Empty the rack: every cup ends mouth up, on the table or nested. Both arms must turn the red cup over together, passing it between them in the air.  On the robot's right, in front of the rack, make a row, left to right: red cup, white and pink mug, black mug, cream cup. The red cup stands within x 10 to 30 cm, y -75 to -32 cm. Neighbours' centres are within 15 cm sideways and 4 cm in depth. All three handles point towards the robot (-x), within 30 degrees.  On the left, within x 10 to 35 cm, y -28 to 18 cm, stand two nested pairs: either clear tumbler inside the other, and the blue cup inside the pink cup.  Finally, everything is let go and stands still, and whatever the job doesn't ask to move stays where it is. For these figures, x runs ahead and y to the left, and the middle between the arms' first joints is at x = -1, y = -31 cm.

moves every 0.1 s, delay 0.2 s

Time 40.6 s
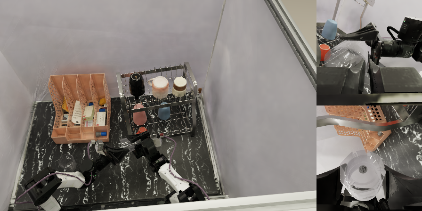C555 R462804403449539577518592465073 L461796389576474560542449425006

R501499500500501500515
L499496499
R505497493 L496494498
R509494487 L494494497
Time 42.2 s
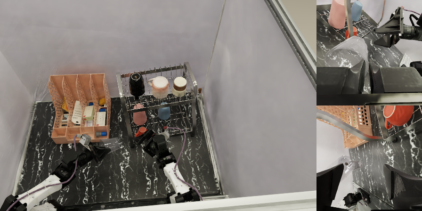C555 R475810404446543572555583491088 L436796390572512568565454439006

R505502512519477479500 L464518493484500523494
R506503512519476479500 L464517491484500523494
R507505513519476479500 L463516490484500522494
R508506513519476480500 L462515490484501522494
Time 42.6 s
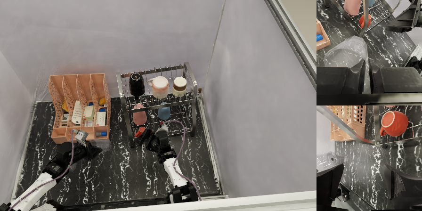C555 R478813408442545568569571512088 L425798391565535568576461448006

R508507512519476480500 L461517490483501522494
R508507512518477480500 L461519490482501522494
R508506513518477480500 L460519489482501522494
R508505513518476480500 L459517489482501522494
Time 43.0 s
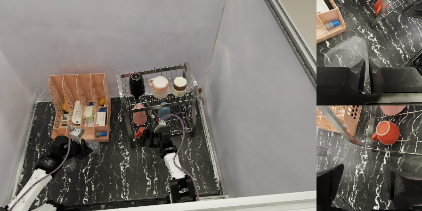C555 R481817412439547563577554535088 L413798390553555564584471454006

R509506514516476480500 L456514490482500522494
R509507514515477480500 L455512491483500523494
R509506516514477480500 L453512490482500523494
R509506515514477481500 L453512489482500523494
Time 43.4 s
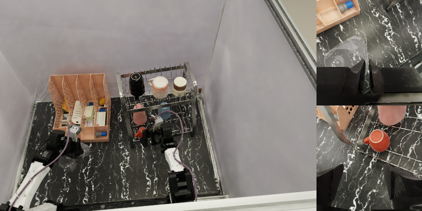C555 R484819417437549560577531556088 L401800389540573556589482459006

R507504510509482486500 L465512489485500517494
R505504508508483488500 L469515489486500516494
R502504507506485490500 L474517488487501513494
R501504508505486491500 L474516491488500513494
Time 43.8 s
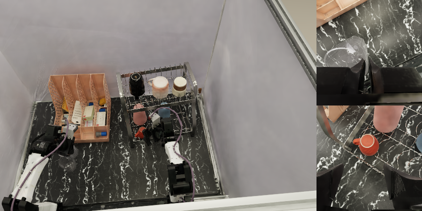C555 R488821424436553556571510570088 L390801388524585547592494462006

R501504506503488493500 L478514494491500510494
R499504502501491496500 L485514495493500507494
R498502499500493498500 L491514497495500504494
R497502498499494500500 L494516497495500503494
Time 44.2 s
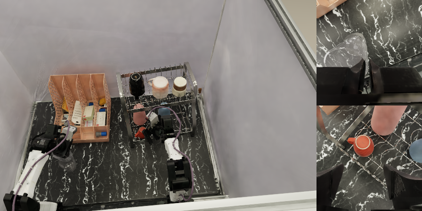C555 R488822427436555554564499577088 L384805386515591540592501462006

R496501498498495500500 L495519496495500502494
R495502499498495501500 L496521496495499502494
R494501499498496501500 L496522497496499502494
R494501499498496501500 L496519499497499501494
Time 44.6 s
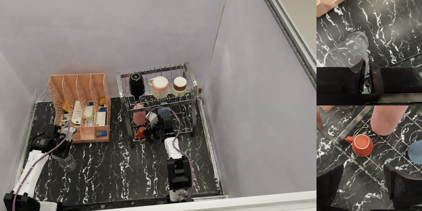C555 R489823428437556553563497578088 L382806386514591538592502461006

R494500499498496501500 L497515500
R496499499499496501500 L497511499
R496498499499496501500 L498509499
R496498499499496501500 L498509498
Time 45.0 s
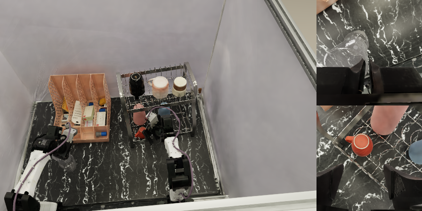C555 R489824428437556553562497578088 L382809386513592537592503462006

R496498499499496501500 L498509497497500501494
R496498498499497502500 L498509497497500501494
R497500496498497501500 L498508497497500501494
R498502495498498501500 L498506498
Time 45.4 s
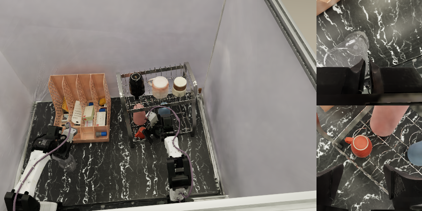C555 R488823429436556553561496579088 L382810386513592537592503462006

R499502497 L499504499
L499503500
hold
hold
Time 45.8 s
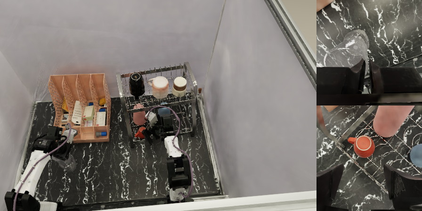C555 R487823428434556550559498580088 L381811385512592536592503462006

hold
hold
hold
hold
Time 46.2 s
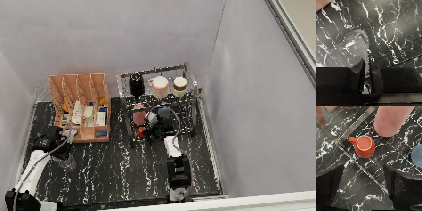C555 R487824427434556550559499580088 L381811385512593535592503462006

hold
R499502501500501500488 L501500502501500500494
R497505501499500500488 L501501505503500499494
R494509503499500500490 L501502504
R492511505 L501503503
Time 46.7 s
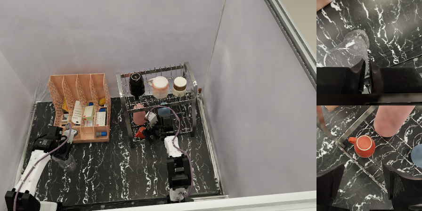C555 R487824427434556550559499580081 L381812385512593536592503462006

R489511508 L501504502
R487509510 L502505502
R486509512 L502509501
R486509514501503500500 L502511501
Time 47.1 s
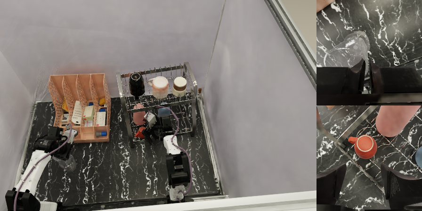C555 R485828428433557547558500581076 L381814386512592536592503462006

R486508515502503500500 L502513502
R486506516502503500500 L502513502
R487504516503503501500 L502512502503500499494
R489502515503504501500 L502510502
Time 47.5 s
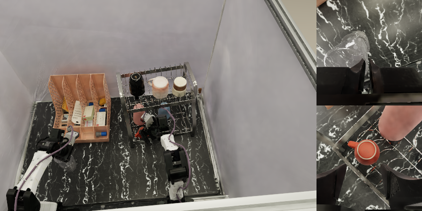C555 R481832430433558546557501582076 L381819386512593535592502462006

R492500512503504501500 L502505502503500499494
R493499511502504500500 L502503502
R493499510502503500500 L502502501
R493500510502503500500 L501504500
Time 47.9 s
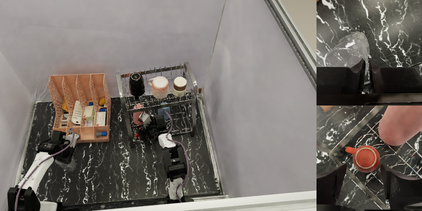C555 R478834432433558547557500582076 L381824386512593534592502462006

R495500508502503501500 L501502499
R495501508501503501500 L501501499501500500494
R495500508502503501500 L501501499
R495501508 L501501498
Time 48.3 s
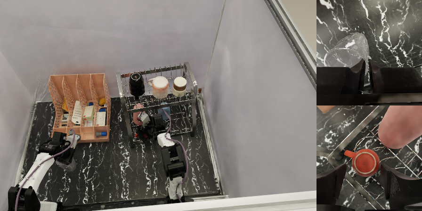C555 R477835434433558547558500582076 L381827385512593535592502462006

R495499507 L501501498
R497497506 L501499498
R498496505 L502497499
R498496505 L502497499
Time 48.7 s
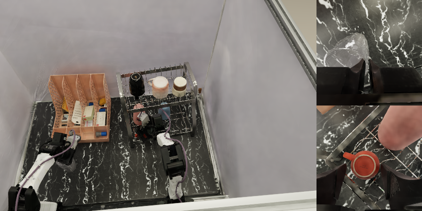C555 R476836435433557547558500582076 L381828385512593534592502462006

R498496505 L501497499
R498496504 L500497499
R499497503 L501497500
R500498502 L501498500
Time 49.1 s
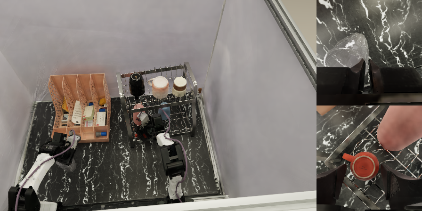C555 R476836435434557549559499581076 L381828385512593535592503462006

hold
hold
hold
hold
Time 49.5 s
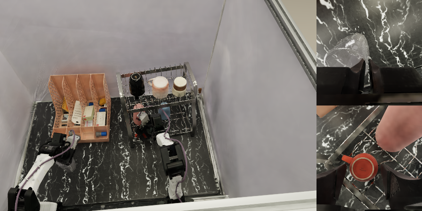C555 R476836436434556550560499580076 L381827385512593536592503462006

R500500500500499500460 L500500500500500499528
R500500500500500500460 L501500500500500499528
R500500499500500500460 L500499500500500500525
R500500499500500500460
R500500499500500500460
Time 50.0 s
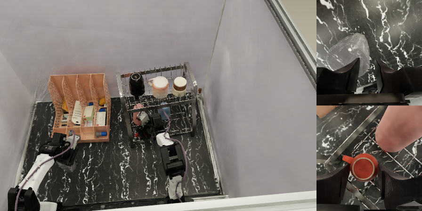C555 R476836436434556550560499580060 L381827385512593536592503462032

R500500500500499500460
R502494500503500505490 L500491498
R504488501506500509490 L499482497
R508479502510500515490 L499471495499500499500
R510471500514500520490 L500462494500500498500
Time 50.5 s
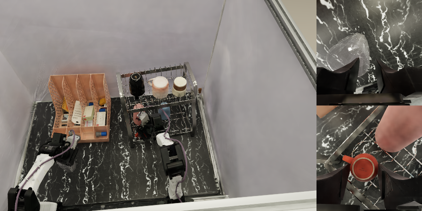C555 R475835436434556550560499580060 L381827385512593536592503462033

R514462500516500524490 L506463493498499494500
R512455501519500526490 L513468490496498490500
R508452501519500527490 L525478492493497483500
R504452500518499526490 L535485495492496477500
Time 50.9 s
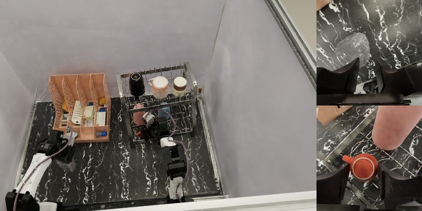C555 R479834436428542556562503578060 L381816385513591538593503462033

R502455497515499525490 L543492498491495472500
R502460495512500524490 L547495501489495470500
R503468491508500523490 L549494505489495469500
R503476488504500523490 L550491509491495468500
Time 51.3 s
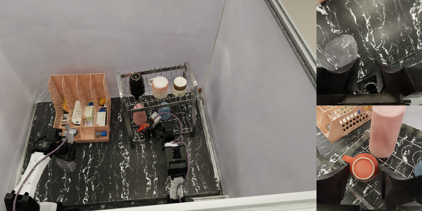C555 R481824437423517562563508577060 L389812384528589536593484467033

R503477484500501523490 L550487511492495468500
R503474481499501523490 L551485512493496467500
R502470478498502522490 L551486511492497467500
R501468477497503521490 L550487510491497467500
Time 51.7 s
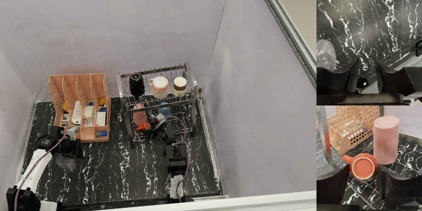C555 R480819434422499563561519577060 L400811386548582531588458476033

R500466475495504519490 L549489508489498467500
R500460474495506518490 L548490508489498467500
R498457474495507517490 L547488509488499467500
R496461473494507517490 L545487509489500467500
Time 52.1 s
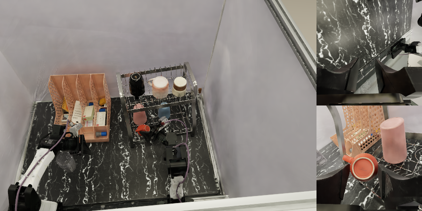C555 R480814428424491564557536574060 L412807389567568530574435483033

R496471475491507517490 L544483509489501467500
R497480477488508517490 L542482508489501467500
R497485479487508517490 L540480508489502468500
R497486481488508517490 L537480508490503469500
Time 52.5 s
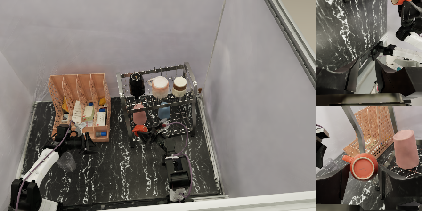C555 R477801419428481566553545571060 L424805392582550528553416494033

R498487483489507517490 L535479508491503472500
R499488485490508517490 L533479508492503473500
R499488485490507517490 L532478508492503475500
R499487485491507517490 L531478509493503475500
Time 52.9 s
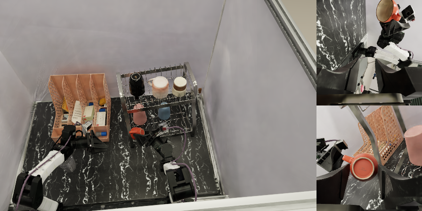C555 R473795412432477570548559565060 L434802394592530525530405504033

R500485484491507518490 L531478507493503476500
R501485483490507519490 L530478505493502476500
R501485482489507519490 L526479501494502478500
R502486483490507519490 L521481500495501482500
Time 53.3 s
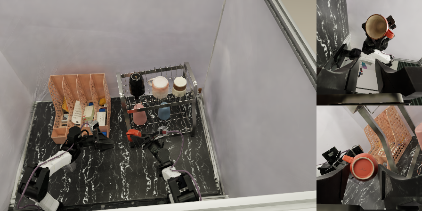C555 R469790406437472573539570560060 L443798398597511523508401513033

R504489486490507517490 L515484500497501485500
R506496491491507514490 L511489500498500489500
R507500495491507511490 L509494500499500492500
R507501496492506510490 L507498501499499495500
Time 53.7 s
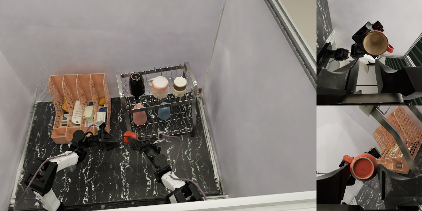C555 R467784399443467576527579555060 L450793397598496520492402519033

R506501496493506508490 L507501500500499497500
R506500495494505508490 L506503501
R506500495495504507490 L507505502
R506500495495504507490 L507506502
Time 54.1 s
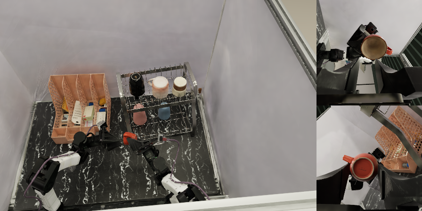C555 R466782397448467579522584550060 L452790396598491519487403520033

R505501495496504506490 L507506502
R505503496497503504490 L505506503
R505505499497503502490 L504506503
R507506501498503501490 L503506503
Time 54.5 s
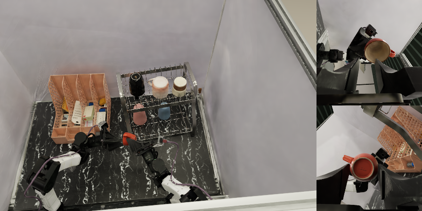C555 R466780395451466580517586547060 L453790396598491520487403520033

R506506501498503501490 L503506503
R505505500 L503506503
R505505499 L503505503
R504504499 L502503502
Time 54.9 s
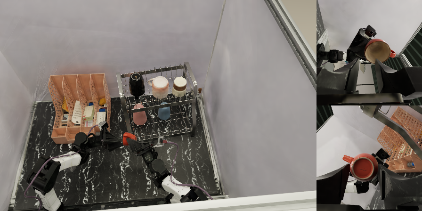C555 R466780395453467582517587546060 L453790396598491520487403520033

R502501498
R501499499 L500498500
L500498500
hold
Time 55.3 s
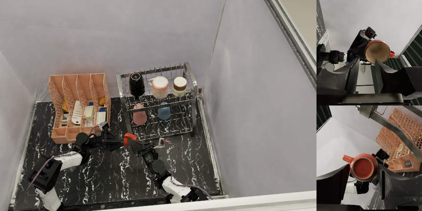C555 R467782395455468583518588544060 L454792397597491521487403521033

R500498499
R500498499
R500498499
R500498499
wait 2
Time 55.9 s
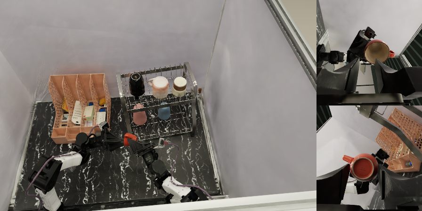C555 R467782395455467583518588544060 L454792397597491521487403521033

hold
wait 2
L507500498499504500500
L513500496499508499500
L518500495499508500500
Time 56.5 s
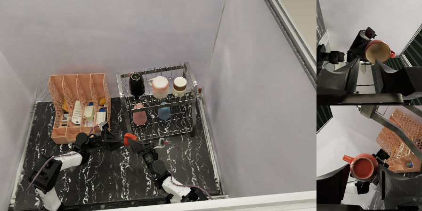C555 R467781395455467583517588545060 L454792397597491521487403520033

L519501493498506500500
L515499492498504500500
L513498494497503500500
L508500498497501500500
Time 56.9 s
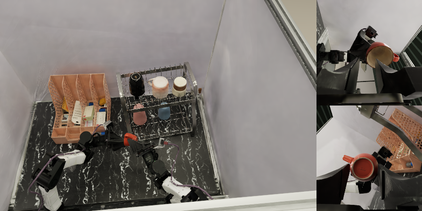C555 R467781395455467583517588545060 L459791396598490515487403519033

L507502501496500501500
L507503501496499501500
L509503501496499501500
L510503501496499501500
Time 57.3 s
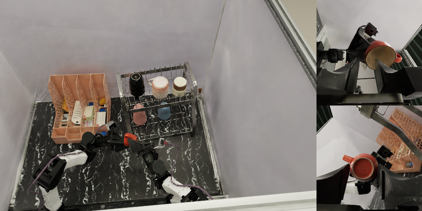C555 R467781395455467583517588545060 L462790394599489512487403519033

L508503502496499501500
L505504503496499501500
L502504504496499501500
L502504504496499501500
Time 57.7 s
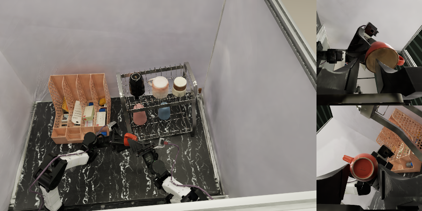C555 R467781395455467583517588545060 L464790393599489512487403519033

L501504504497499501500
L501503503497499501500
L501503503497499501500
L501502502
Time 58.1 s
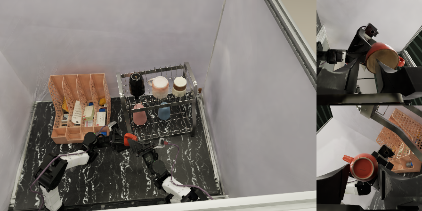C555 R467781395455467583517588545060 L465790393599489512487403520033

hold
hold
hold
L500499499500500500466
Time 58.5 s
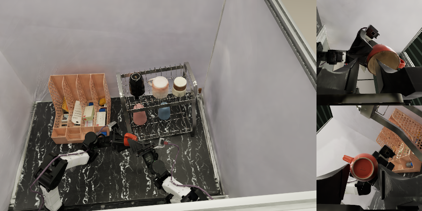C555 R467781395455467583517588545060 L465791394599491513488403521033

L500499499500500500466
L500499500500500500478
L500501498500501500494
L499501498500501500494
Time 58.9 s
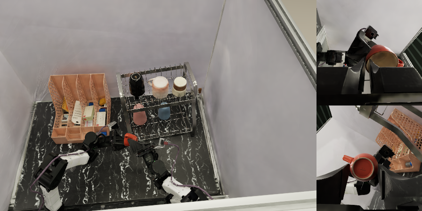C555 R467782395455467583518588544060 L465791395599491514488403522006

L499500498501501500494
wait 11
R500499500500500500529
R500499500500500500529
R500499500500500500528
R499502501
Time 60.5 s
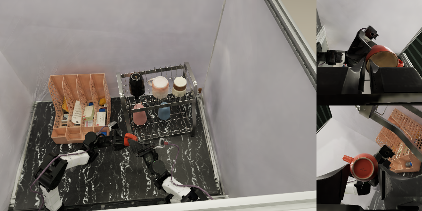C555 R468781395455467583517588545073 L465791394599491513488403522006

R502507495 L497500503
R506509489 L495500504
R515515486500501496500 L492506504502499503495
R521527488499503493500 L490511502506501507495
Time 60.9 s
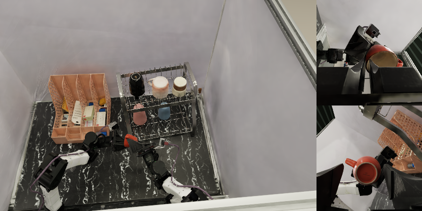C555 R468779394455464582515587547088 L465791393599491512489403521005

R523532503500506489500 L490519502510502513495
R521532517501507485500 L491523500513504516495
R517532529501507481500 L493521495517506518495
R513533531502506479500 L495514490521509518495
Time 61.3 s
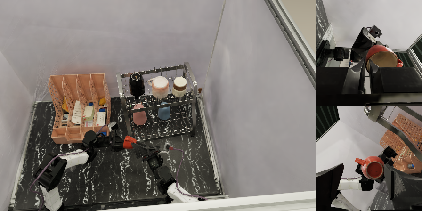C555 R475779390458461582517585550088 L463796393600497509495401516005

R507532530502504478500 L495507488523510517495
R504527527504503478500 L494506487524511517495
R500522526505502478500 L494510486523511517495
R497515526507502478500 L494515484522511518495
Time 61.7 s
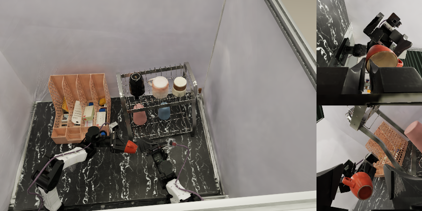C555 R480789401459469586535582546088 L462804392599514503514401499005

R495512527509503478500 L493517484521511519495
R496516529508503477500 L494515483521511520495
R499519530508504477500 L494512484521512520495
R502519531508504477500 L493511485521512520495
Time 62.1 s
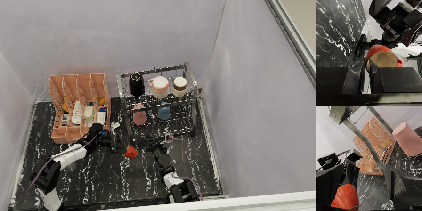C555 R479796409455476586551573547088 L461810390595531498529407477005

R504518530508504477500 L491512485521512520495
R505519530508504477500 L490514485520512520495
R506519530507504478500 L490514486519513520495
R506522530507503478500 L489512488518513520495
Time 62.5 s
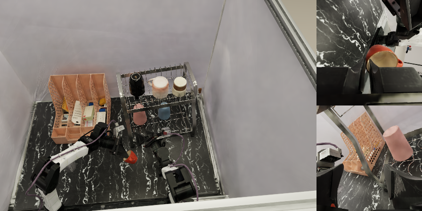C555 R478802418453481586565559548088 L460815387588548496541421455005

R506523529506503478500 L489512490518513520495
R506523529506503478500 L489514490517513521495
R505523529506503478500 L488518490516513522495
R504524530506503478500 L488519490515513523495
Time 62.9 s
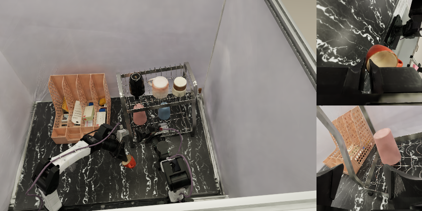C555 R479808427452486586575544549088 L458819384577563496547439436005

R504526530506503479500 L487519492515512523495
R504527530506503479500 L487519493515512523495
R504527530506503479500 L486517494515512523495
R504526530506503479500 L486516495515512523495
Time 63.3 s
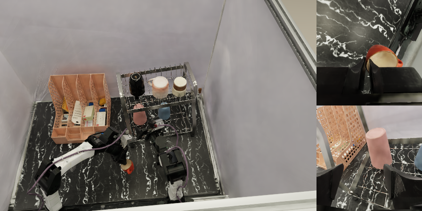C555 R478814435450491586582527550088 L457824382564577499547460421005

R503524529506503481500 L487519496513511522495
R502523526504503483500 L487519498511510519495
R502522521503503486500 L488519499509508517495
R503517514502503489500 L489512500506505512495
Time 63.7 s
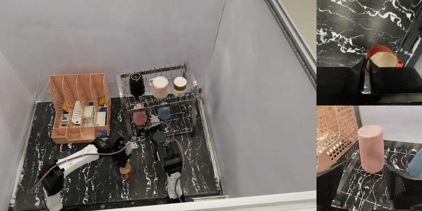C555 R477820444450494586586510550088 L455829380548588504541481411005

R504515509500502492500 L491510499504502508495
R505512507499502494500 L493510498502501506495
R504510507499502496500 L493512497500500505495
R503512507498502496500 L494514495499500504495
